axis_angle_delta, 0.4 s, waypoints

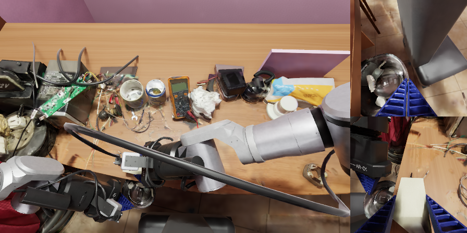R 192 145 47, -2 70 -72, 100 3 -1, 56. L 69 168 -27, -23 -67 -70, -93 38 -5, 4. Camera 133 4 703, 32 4 -95, 3 -100 -3

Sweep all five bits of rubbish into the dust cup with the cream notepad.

right position: 4.9 2.7 0.5; rotation: 0.01 -0.04 -1.00 4.6; gripper: 4.6
left position: 0.0 -0.1 0.0; rotation: 0.77 -0.52 0.37 0.1; gripper: 0.0
